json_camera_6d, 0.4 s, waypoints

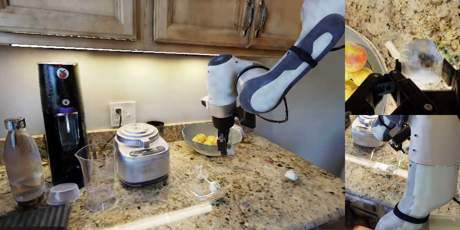R 199 121 723, 21 80 57, -31 60 -73, 58. Camera 465, 5 -95 -30
{"arm": {"position": [0.199, 0.121, 0.723], "rotation": [0.927, 0.027, -0.374, -0.314, 0.604, -0.733], "gripper": 0.058}}

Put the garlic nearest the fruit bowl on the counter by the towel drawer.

{"arm": {"position": [0.354, 0.114, 0.781], "rotation": [0.934, 0.047, -0.354, -0.306, 0.614, -0.727], "gripper": 0.018}}
